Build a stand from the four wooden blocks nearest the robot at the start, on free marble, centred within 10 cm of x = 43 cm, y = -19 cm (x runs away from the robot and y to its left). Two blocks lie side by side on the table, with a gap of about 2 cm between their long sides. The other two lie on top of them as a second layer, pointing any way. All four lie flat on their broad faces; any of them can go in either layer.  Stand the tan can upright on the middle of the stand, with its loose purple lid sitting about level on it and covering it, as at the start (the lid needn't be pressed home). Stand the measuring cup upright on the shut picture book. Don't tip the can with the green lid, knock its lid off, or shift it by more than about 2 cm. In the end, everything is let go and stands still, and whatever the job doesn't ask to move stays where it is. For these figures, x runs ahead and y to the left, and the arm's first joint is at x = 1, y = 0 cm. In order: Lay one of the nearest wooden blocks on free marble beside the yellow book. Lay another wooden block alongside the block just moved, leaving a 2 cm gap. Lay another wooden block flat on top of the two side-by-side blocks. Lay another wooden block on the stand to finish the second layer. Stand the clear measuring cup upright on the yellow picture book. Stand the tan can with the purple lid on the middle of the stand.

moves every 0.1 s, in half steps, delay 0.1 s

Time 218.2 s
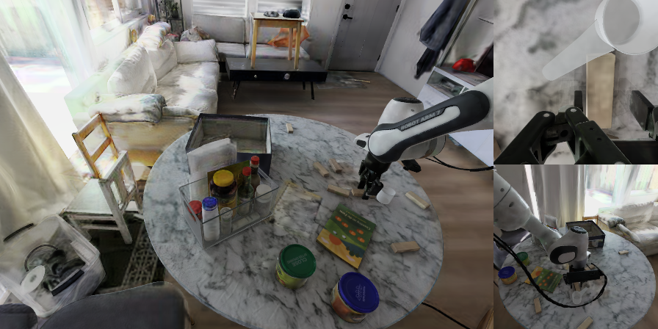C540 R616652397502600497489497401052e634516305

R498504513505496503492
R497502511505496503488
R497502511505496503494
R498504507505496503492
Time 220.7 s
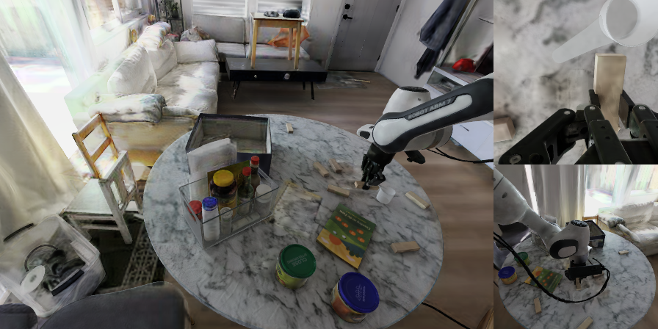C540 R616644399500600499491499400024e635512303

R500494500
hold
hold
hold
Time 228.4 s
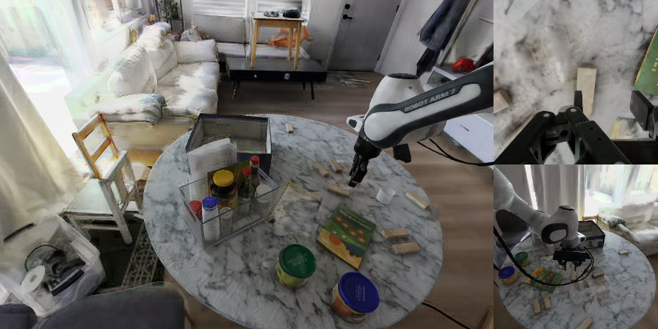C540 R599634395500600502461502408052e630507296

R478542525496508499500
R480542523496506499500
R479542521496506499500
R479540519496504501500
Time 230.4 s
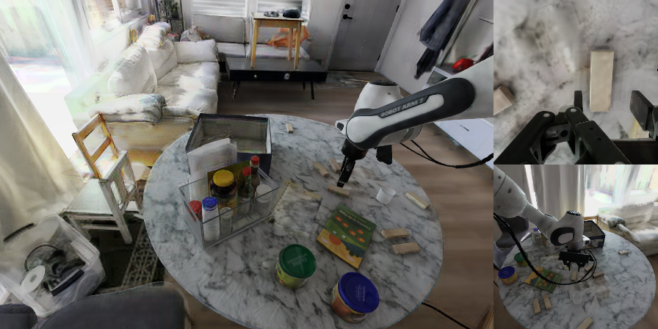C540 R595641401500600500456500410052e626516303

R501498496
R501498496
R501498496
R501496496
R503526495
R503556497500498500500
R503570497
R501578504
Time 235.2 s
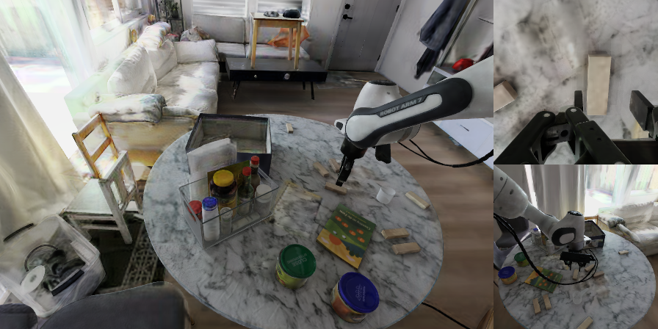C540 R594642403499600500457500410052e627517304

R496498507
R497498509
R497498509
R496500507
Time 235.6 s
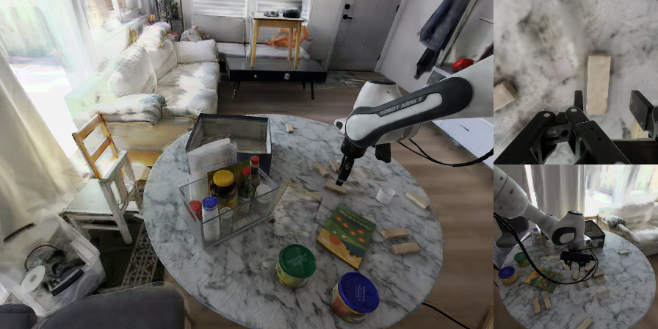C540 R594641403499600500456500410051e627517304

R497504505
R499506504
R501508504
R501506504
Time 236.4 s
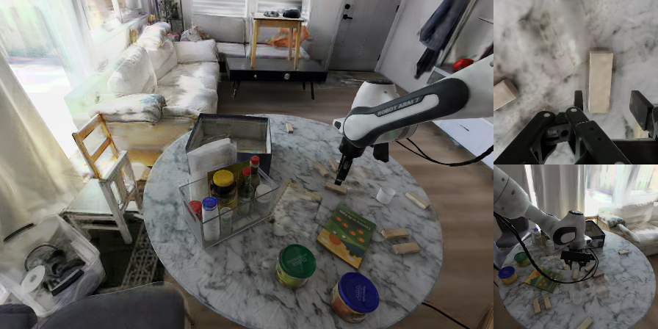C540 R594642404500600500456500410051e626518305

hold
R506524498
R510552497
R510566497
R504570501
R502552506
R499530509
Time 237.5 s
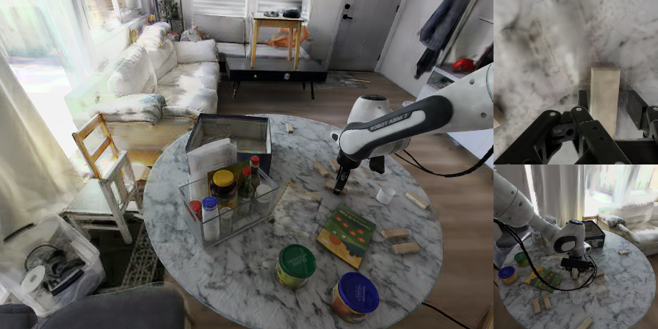C540 R595652402501600498456499410043e625523308

R498504507502500501492
R500504506
R499504504502500501463
R499502504502500501465
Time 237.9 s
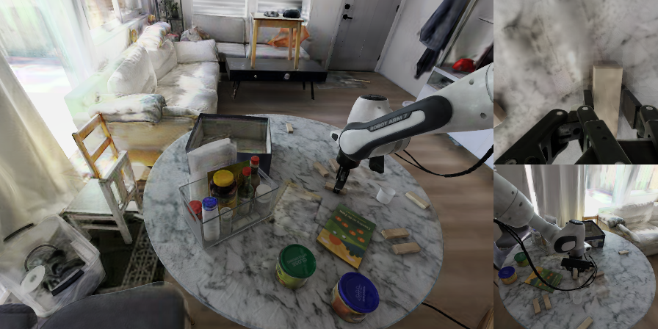C540 R595653403501600499456499410033e625523308

R501502502501500502468
R499500498500500500476
R499500498500500500476
R501500498500500500476
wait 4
R499458498
R499416498
R501418498
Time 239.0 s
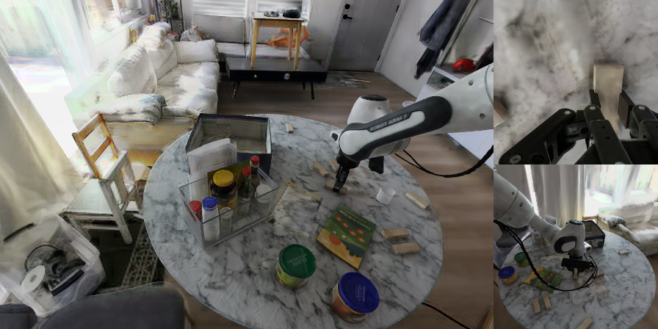C540 R594652404500600500456500410024e625523308

R501430491
R505456484
R508478479493500498490
R508488477493500498490
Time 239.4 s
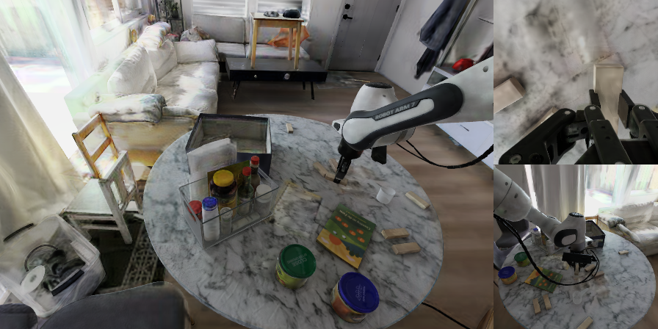C540 R594644406500600502456502410024e626519306

R508488477493500498490
R507486481
R504486486
R503488491
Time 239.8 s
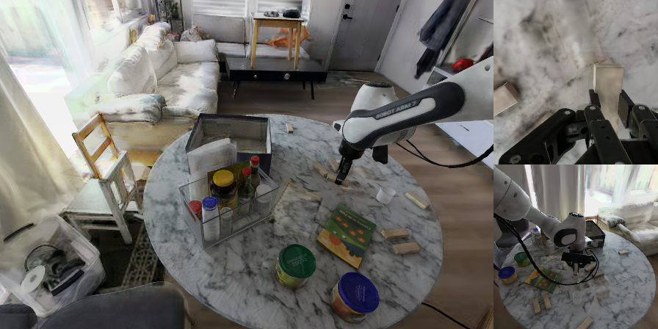C540 R594643404500600500456500410024e626519305

R503494495
hold
hold
R499504502
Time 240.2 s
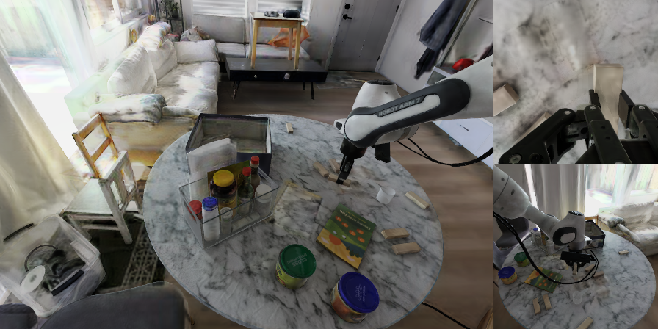C540 R595642403501600499456499410024e626517304

R499502504
R499502504
R499502504
R499502504
R499502504
R499502504
R497502505
R511500480502512499490
R522498456502524501490
R533494431502534501490
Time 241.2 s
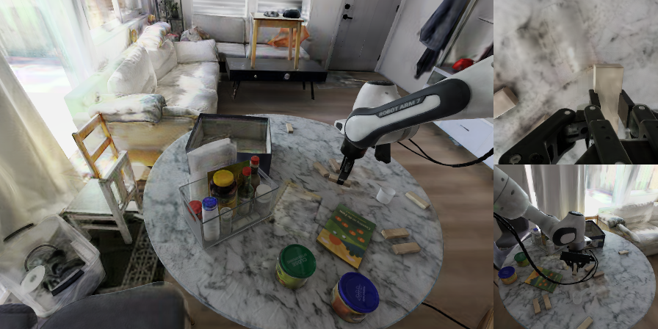C540 R595642402501600499453499412024e627516304

R541488414502540501490
R540482404502542501490
R538478399503544503490
R536478397503544503490
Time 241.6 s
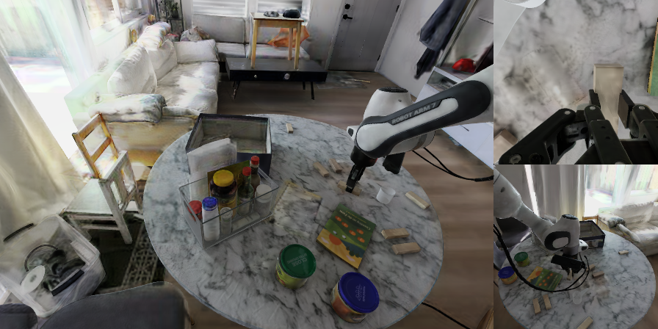C540 R601643394502600499440500420024e628511300

R536478397503544503490
R536478399504544505490
R535480402504546505490
R535480403504546505490
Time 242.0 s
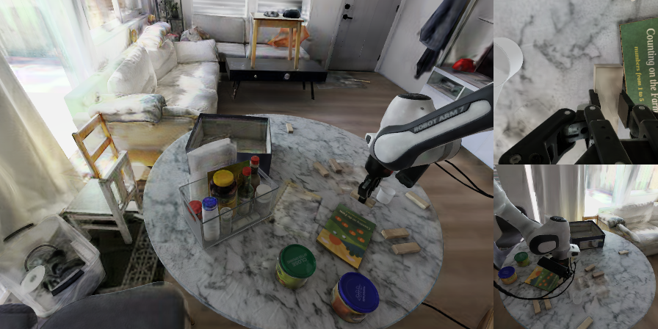C540 R607642381502600498424501435024e630503292

R535480403504546505490
R534482406506544505490
R532482407506544505490
R532486407506546505490
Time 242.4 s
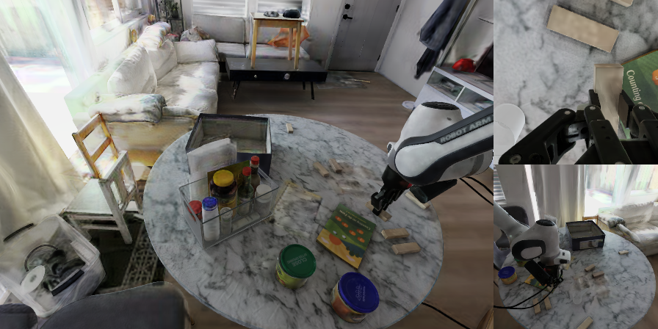C540 R615641366502600498411501455024e633496284

R530490412506544505490
R520490435506532505490
R516498449506530505490
R511504461506528505490
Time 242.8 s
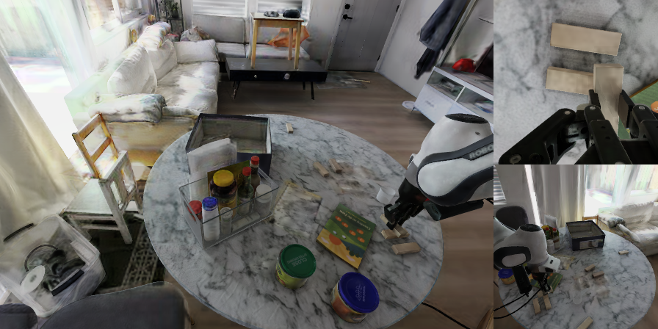C540 R620642354502600498404501473024e635492277

R508510466506526505490
R504510474504522505490
R500512485503516503490
R497510497505510503490
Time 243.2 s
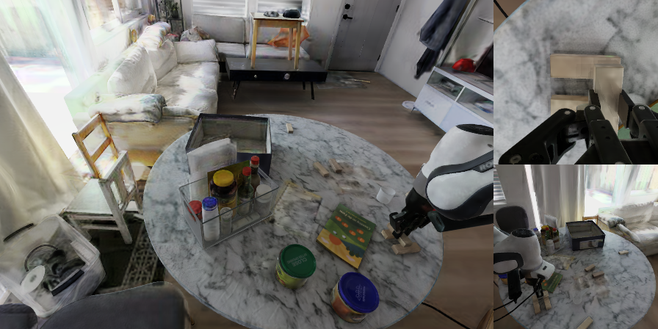C540 R622644348501600498401501483024e636491276

R495512506505506503490
R494516508505506503490
R495520510505504503490
R493524511
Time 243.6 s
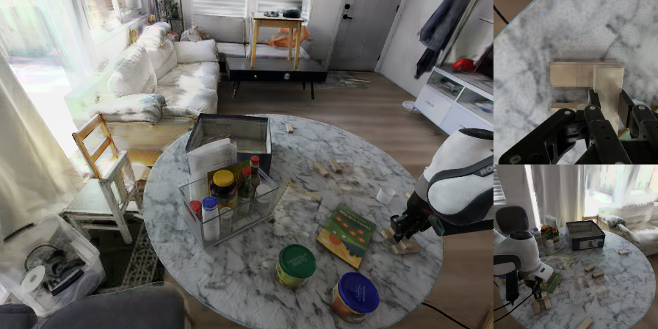C540 R623646347501600498401501486024e636492276

R493520511
R491516511
R491510511
R489506512
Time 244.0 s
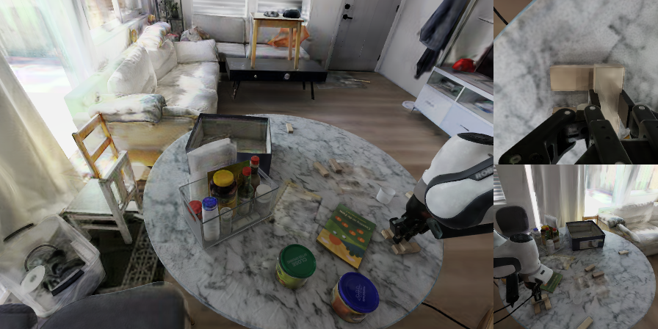C540 R623648347501600499401501487024e635492277

R489504512
R489504512
R491504511
R494504508
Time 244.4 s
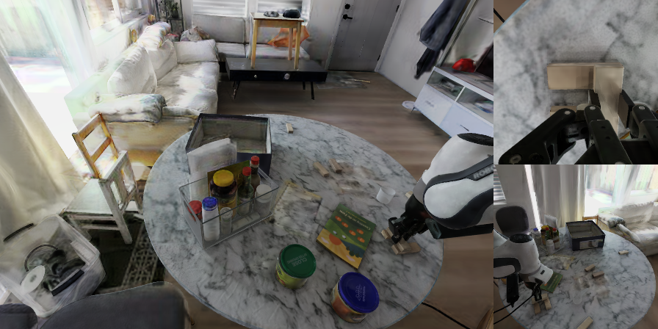C540 R622648348500600500401500487024e635493278

R498504507
R500502506
R500500506
R499500504
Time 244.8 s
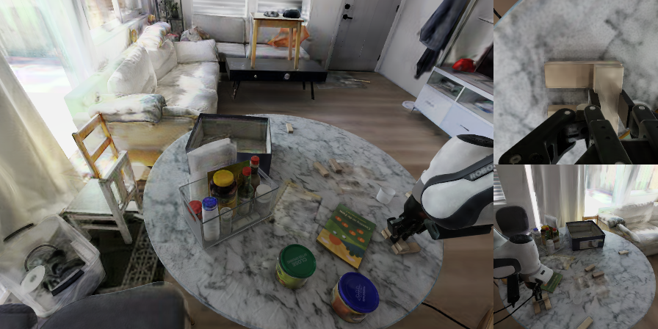C540 R622649348500600500401500487024e634493278

hold
hold
hold
hold
R501498498498500501514
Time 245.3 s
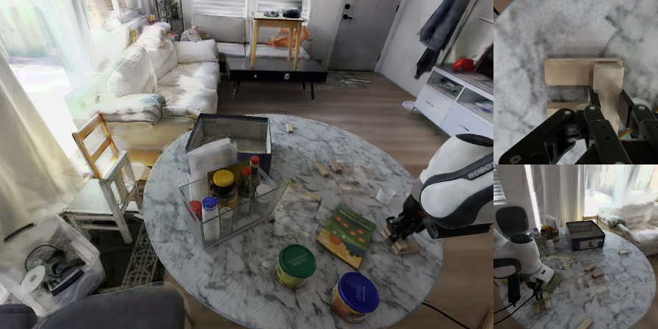C540 R622649349500600501401500487024e634493279

R501496498498500501509
R501494498498500501509
R501492498
R501476498
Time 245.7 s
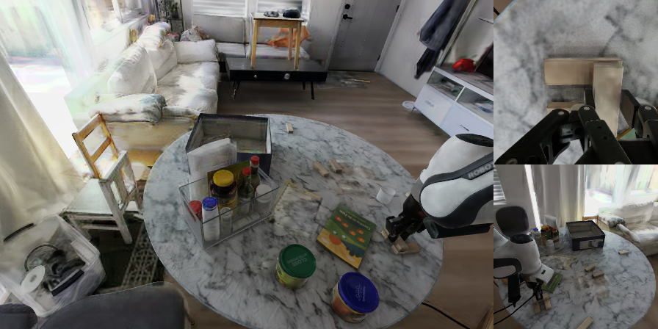C540 R622649349500600501401500486032e634493279

R501460496
R508438500
R516416504498496499500
R537418520498494499500
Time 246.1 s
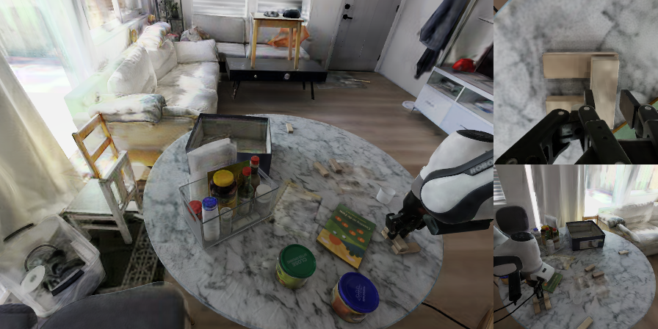C540 R621646350499600501401499486032e635492277

R554428532498492499500
R567448542498490499507
R576466550497488497507
R577480554497486497509
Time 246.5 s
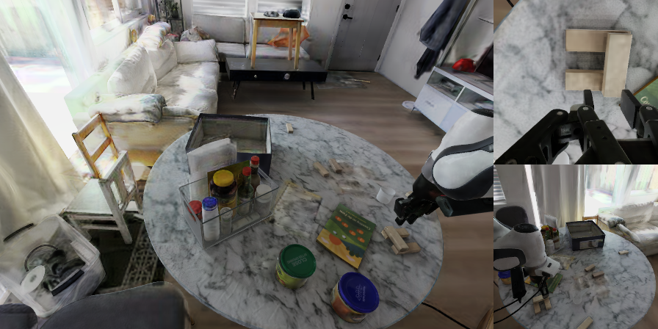C540 R627637356498600501402499483037e639490273

R576490556497486497500
R574500559495488497506
R573506561495488497500
R572508564495488497506
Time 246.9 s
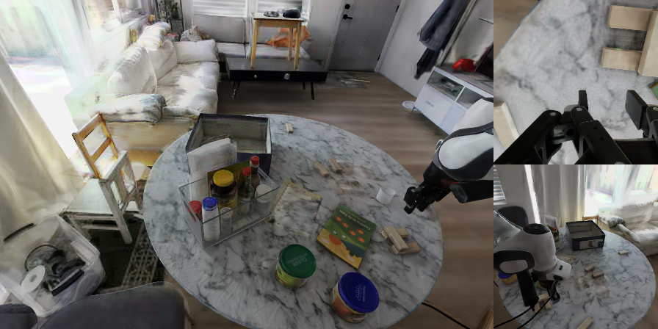C540 R637634365499600502403500476045e641491276

R570510564495488497500
R570510564495488497506
R570510564496488499500
R570510564496490499500
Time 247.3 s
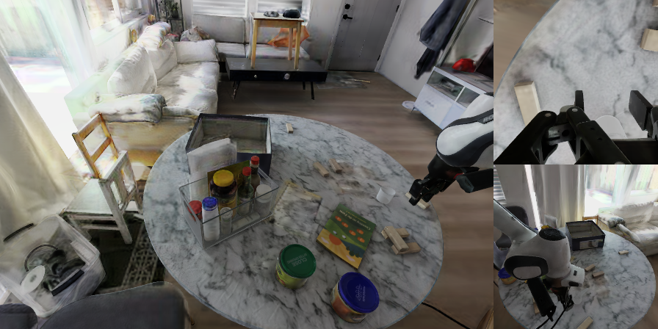C540 R647635375500600502405500470051e642495283

R570510564496490499500
R549508546494492500500
R544510541494492500500
R538510536496494499500
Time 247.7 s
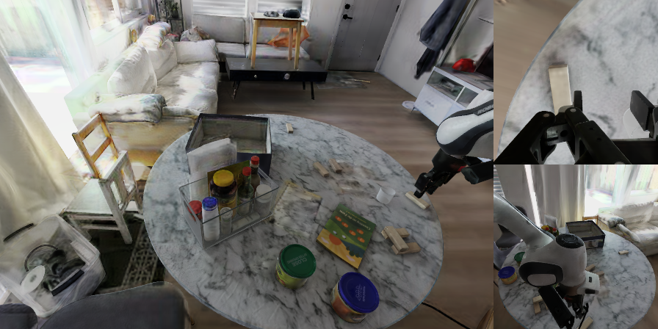C540 R656636383500600502406501465052e643499290

R536508535496494499500
R532506528496496501500
R525510522496496501500
R522512516
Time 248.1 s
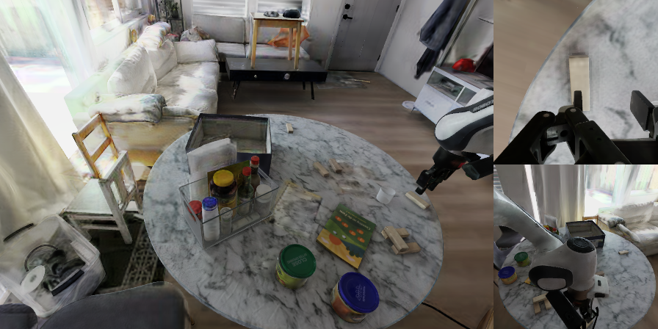C540 R661637389500600502407501462052e644502294

R516514512
R514516510494498502500
R513514509
R513514509496498501500
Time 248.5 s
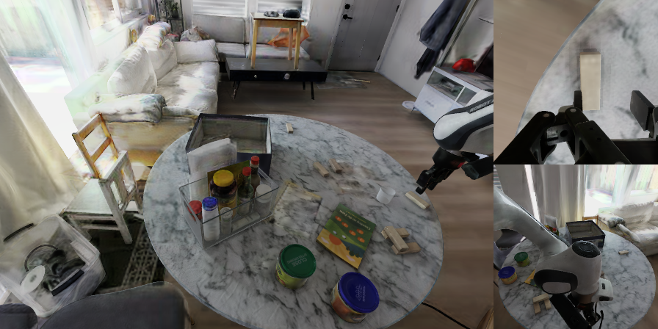C540 R663639391500600502408501461052e645504296

R513512509
R510508505
R507504504
R506500500
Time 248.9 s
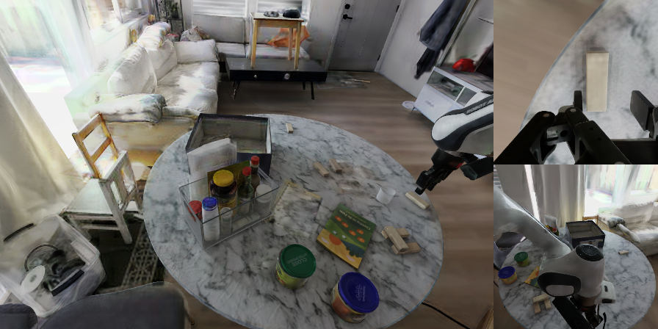C540 R664641392501600501408501460052e645505298

R504500499
R505498496
R505498496
R505498496
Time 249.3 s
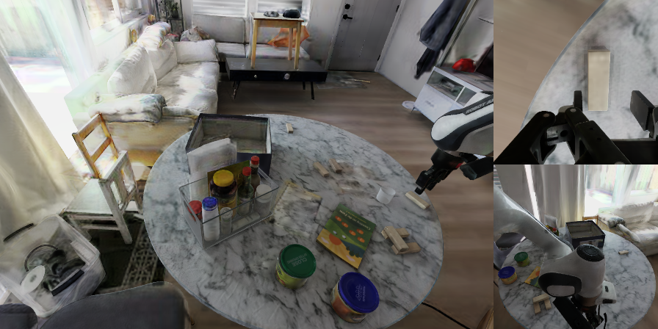C540 R664641393500600501408501460052e645506298

hold
hold
hold
hold
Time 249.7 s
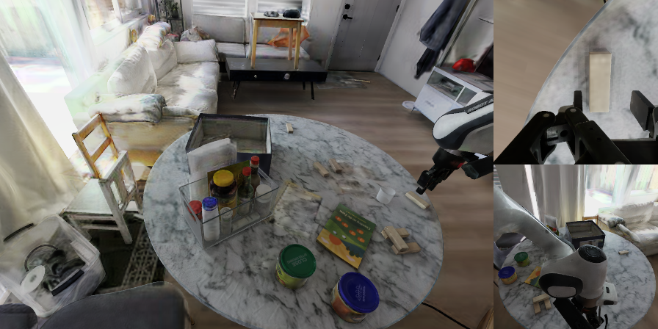C540 R665641392500600500408500461052e646506299

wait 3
R501530502499496498500
R502558501499494498500
R503572503
R505574509
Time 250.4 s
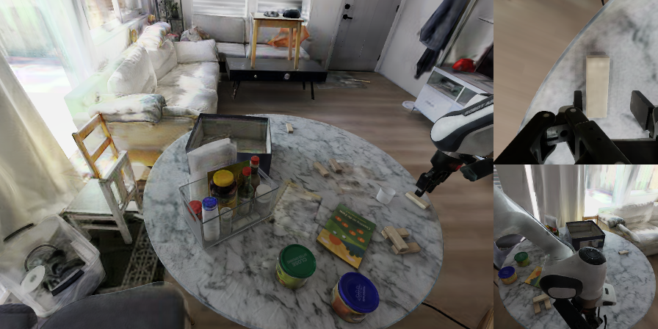C540 R664645391500600498409499459052e646507300

R504554513
R503532516
R503514516506500500492
R502504514506500500492
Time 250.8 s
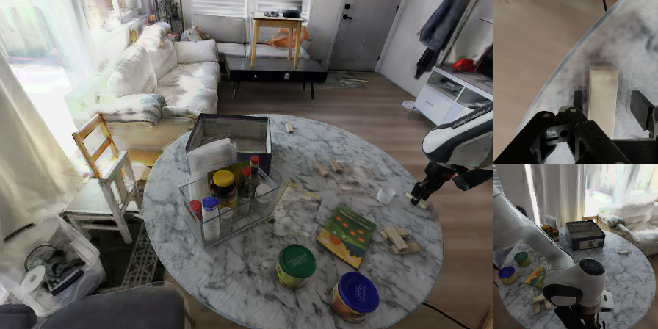C540 R665653391500600497409499458051e646512304

R502500512506500500488
R501500510506500500494
R501502510506500500492
R501502510
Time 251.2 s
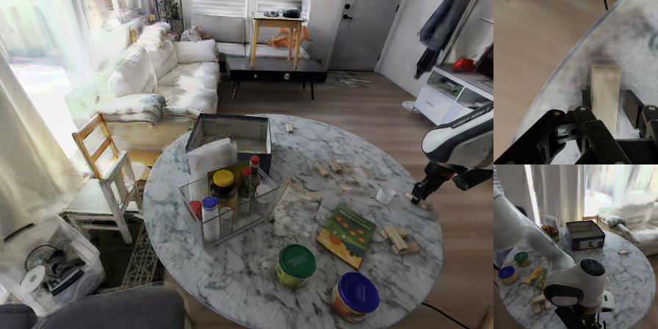C540 R665653391500600497409499458038e646512304

R502504506504500501462
R501504502502500499465
R500502500502500499468
R499502498500500500476
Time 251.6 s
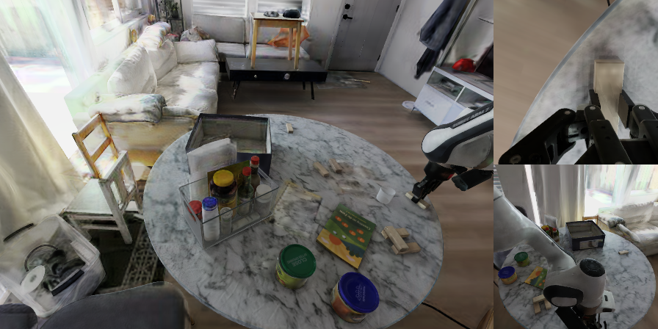C540 R665653393500600499409500458024e646512304

R499502498500500500476
R499502496500500500476
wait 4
R499460496
R499418496
R499418496
R500426492
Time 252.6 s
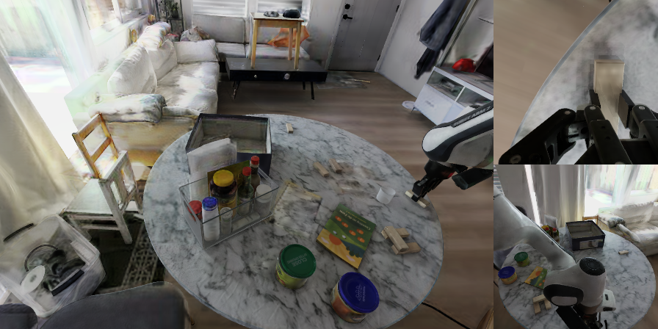C540 R665651394500600501409500458024e646511304

R503448482
R506468477493500498490
R508478477493500498490
R506480479493500498490
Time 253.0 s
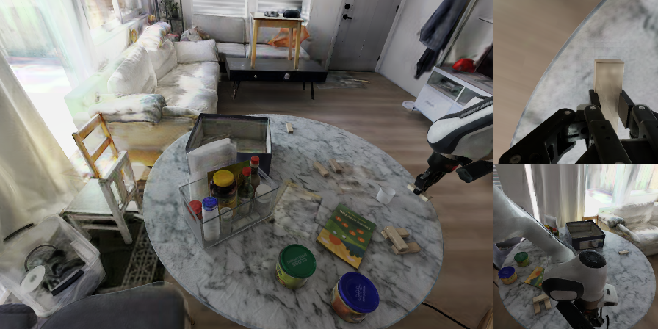C540 R664645395499600502409500458024e646508301

R506478486
R503480491
R501488496
R499496498
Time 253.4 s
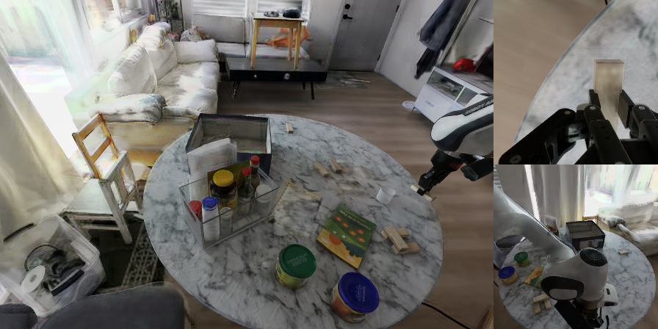C540 R665643393499600500410499457024e646507300

hold
R500504500
R501504502
R501504504
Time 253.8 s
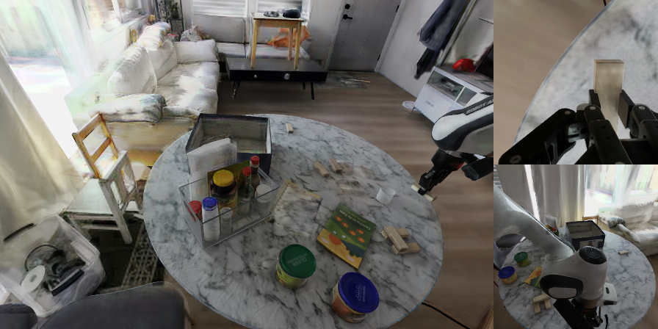C540 R665642392500600499409499458024e646506299

R502502506
R502502506
R502502506
R502502506
R499502504
R485500484500504500490
R467498462500508500490
R453494441502512499490
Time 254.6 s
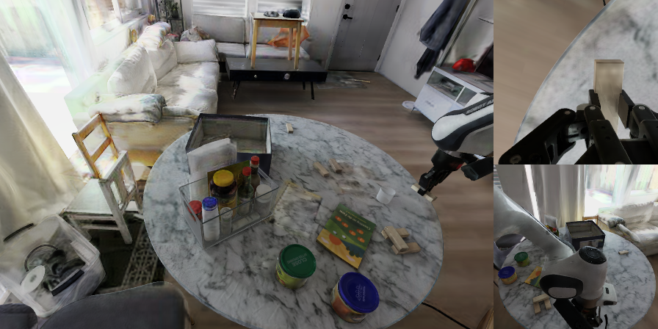C540 R664643391500600499409499459024e646506299

R444488427502514499490
R442482419504514499490
R443478417504514499490
R445476416504514499490
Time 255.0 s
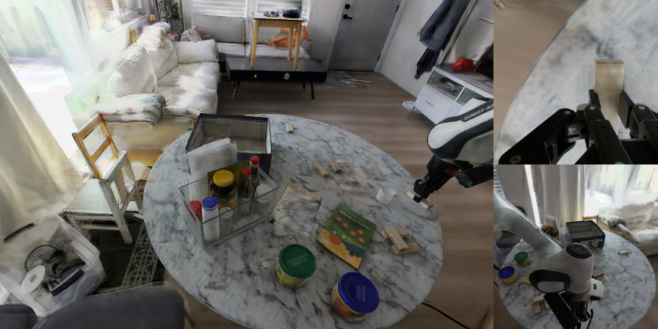C540 R656643383500600498406499465024e643503294

R447476416504514501490
R447478416504516501490
R450480417506516500490
R450482417506516500490
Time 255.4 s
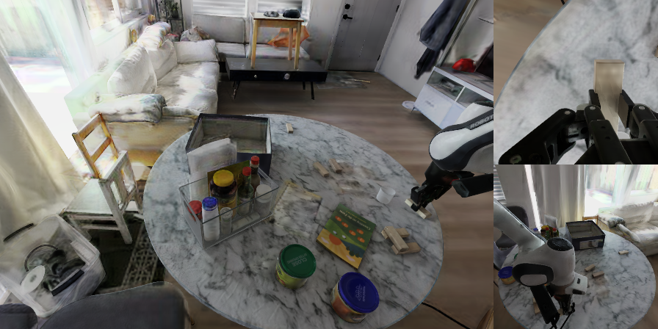C540 R647642372500600497404499472024e641497287

R448482420506514500490
R448486420504514501490
R452488425504514501490
R466490443504510501490
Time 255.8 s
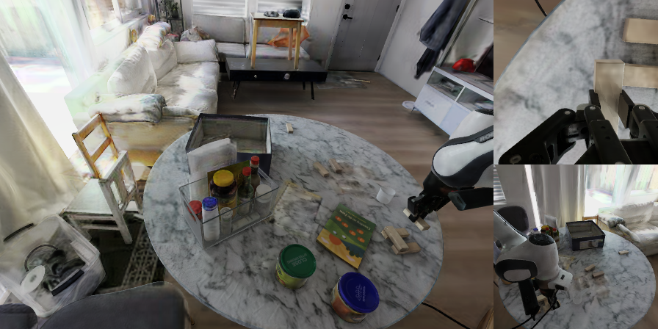C540 R639642360501600497402500479024e639493280

R474500456506510500490
R479508467507508502490
R482512470506508500490
R484512476504508501490
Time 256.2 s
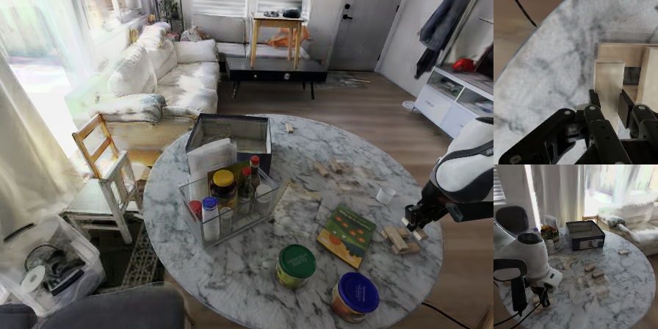C540 R635643353501600498401500484024e639491277

R488512487505506503490
R491512497505502503490
R494516502
R495520504
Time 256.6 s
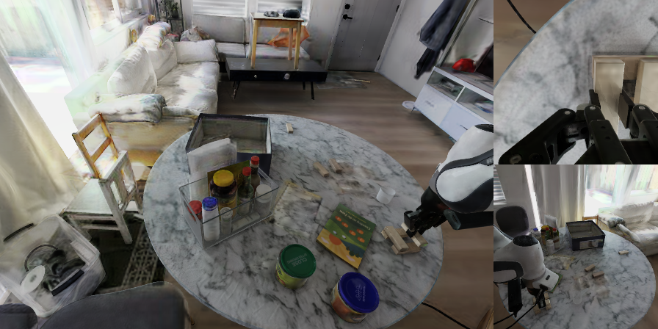C540 R634645350501600498401501486024e638492277

R494524506
R495526506
R496522507
R498516507
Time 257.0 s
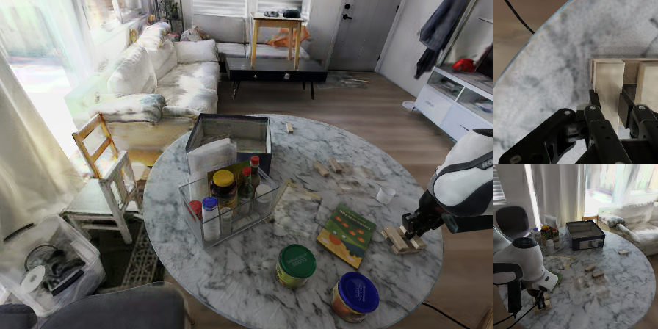C540 R633647350501600498401501486024e637492278

R499510509
R497506511
R497504511
R497504511
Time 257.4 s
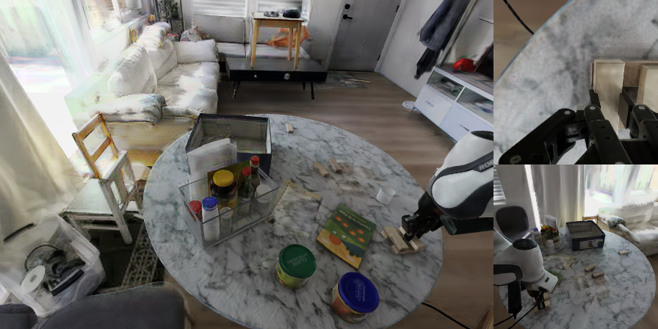C540 R633648350501600498401501487024e637493279

R499506509
R500504506
R499504504
hold
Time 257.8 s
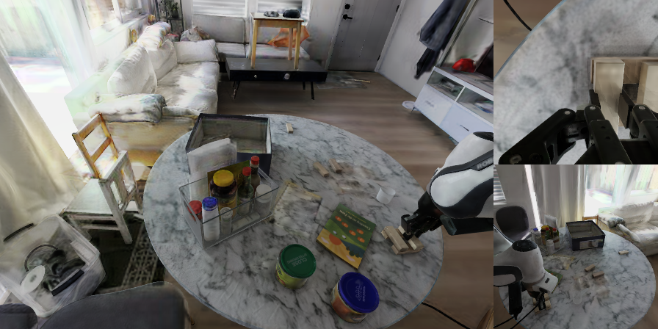C540 R633649351500600500401500486024e637493280

hold
hold
hold
hold
